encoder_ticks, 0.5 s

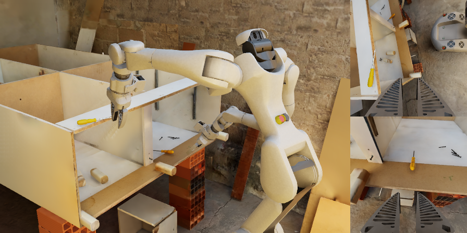R joints -50 -14 -10 -97 1 -51 16, 595 -175 94, 62 22 -76, 36 -93 2, 41. L joints 159 32 -114 -127 -29 -19 -67, 244 502 552, 44 -11 -89, -90 -4 -44, 37. Base. Camera -941 1134 1057, 74 -58 -34, -61 -79 0
1474,1886,1940,947,2054,1463,2235,41,3861,2406,749,605,1723,1837,1287,37,0,0,2048

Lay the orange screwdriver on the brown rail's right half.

1474,1886,1940,947,2054,1463,2235,42,3861,2406,749,605,1723,1837,1287,38,21,11,2038
